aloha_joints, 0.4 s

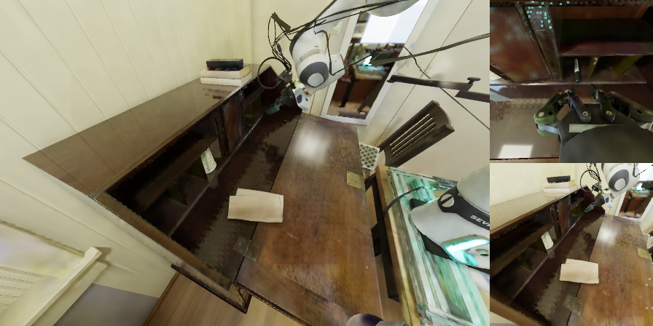R joints -51 29 29 -112 106 168 47, 653 -287 111, 77 3 -64, 3 -100 -1, 44. Camera 413 412 454, 35 -64 -69, -90 -44 -5
[-0.884, 0.503, 0.504, -1.949, 1.857, 2.930, 0.818, 0.50]

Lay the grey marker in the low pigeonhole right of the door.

[-0.898, 0.483, 0.512, -1.971, 1.877, 2.915, 0.797, 0.50]
